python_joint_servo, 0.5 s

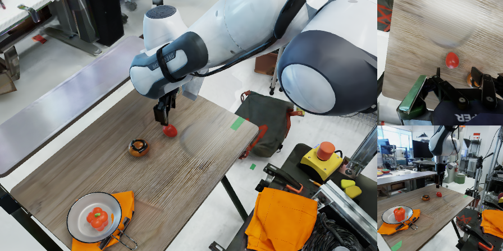R joints 3 47 -12 -91 12 138 -37, 688 -86 90, 1 0 -100, -39 92 -1, 69. Camera 233 384 830, 40 -50 -77, -78 -63 0
arm.servo_j([0.051, 0.819, -0.206, -1.594, 0.206, 2.405, -0.645])
arm.gripper.move(0.069)

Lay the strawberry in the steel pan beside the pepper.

arm.servo_j([0.052, 0.814, -0.206, -1.605, 0.204, 2.409, -0.645])
arm.gripper.move(0.068)
